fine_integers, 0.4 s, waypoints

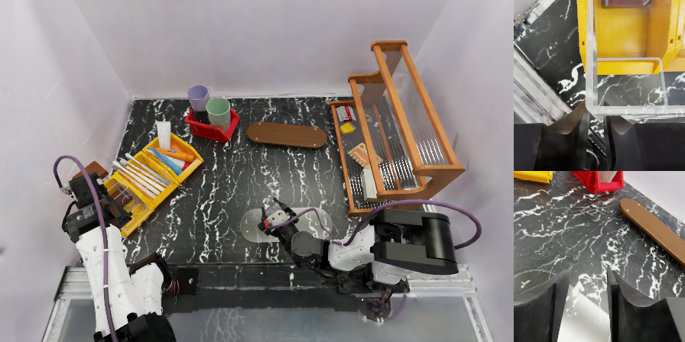R 193 -11 118, 86 51 -4, 49 -80 35, 39. L 137 416 138, 35 46 -82, 78 -62 -2, 10. Camera -123 11 849, 51 2 -86, 0 -100 -2
19252,-1120,11774,-19621,-9482,-20905,3905,13668,41628,13833,-24842,-11861,-7732,1022

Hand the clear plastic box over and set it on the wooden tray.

19249,-1099,11805,-19629,-9567,-20869,3825,13429,35961,17207,-26053,-11962,-6936,0
